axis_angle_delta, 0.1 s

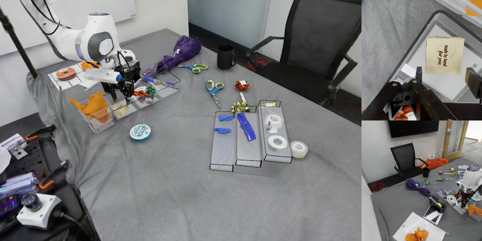R 484 78 44, -4 -5 -100, -55 83 -1, 61. Camera 265 -723 632, 39 62 -68, 81 -58 -6

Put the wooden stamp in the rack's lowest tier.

position: -1.0 -0.4 -0.7; rotation: -0.90 -0.27 0.34 1.2; gripper: 6.2
